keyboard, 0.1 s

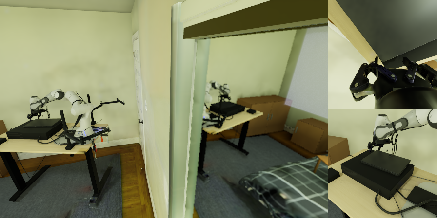R -1757 905 1899, -28 96 2, -41 -11 -90, 84. Camera 999, 0 37 93, 100 0 0

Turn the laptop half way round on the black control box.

> s5
